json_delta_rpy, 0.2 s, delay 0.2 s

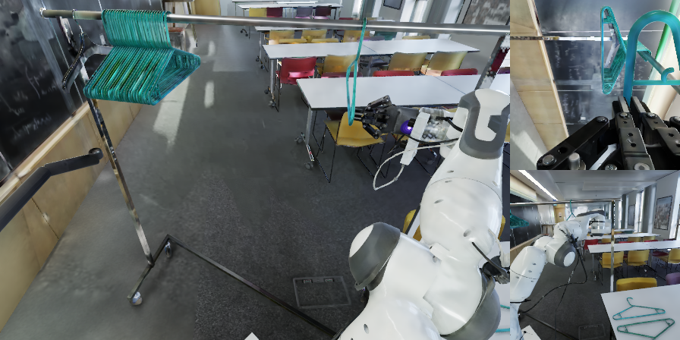R 596 320 645, -42 91 0, 0 1 100, 8. Camera -117 -14 994, 55 58 -60, 72 -69 -1

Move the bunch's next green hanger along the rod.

{"arm": {"position": {"x": 0.1, "y": 0.4, "z": -2.1}, "rotation": {"roll": -0.3, "pitch": -0.1, "yaw": 0.0}, "grip": 0.38}}
